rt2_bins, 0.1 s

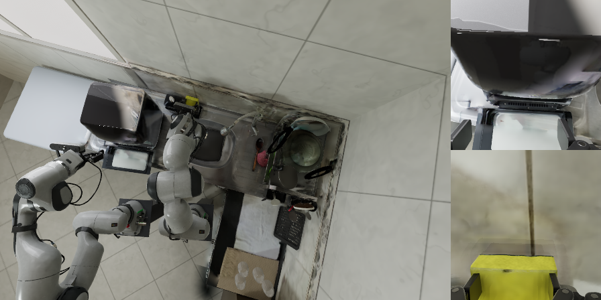R 745 -156 302, 88 -17 -44, -21 -98 -6, 68. L 355 258 552, 51 0 -86, -4 -100 -2, 89. Camera 252 -401 1514, 15 1 -99, 6 -100 0

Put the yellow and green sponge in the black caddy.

0 128 128 127 128 128 128 178 128 128 128 128 128 128 1
